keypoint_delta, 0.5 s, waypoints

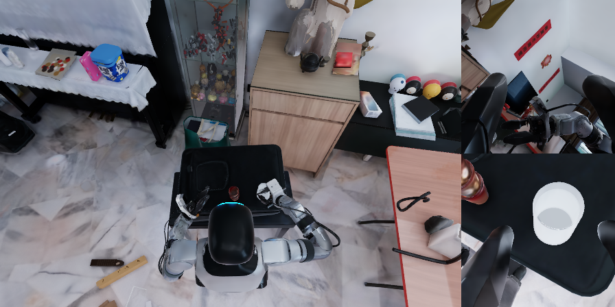R 152 1030 427, -32 73 60, 85 -5 52, 68. L -113 921 386, 65 -52 55, 6 -69 -72, 60. Camera 1846, -1 85 53, 100 2 0

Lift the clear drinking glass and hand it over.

R488541537499500499507499502 L500500500500497497500503503
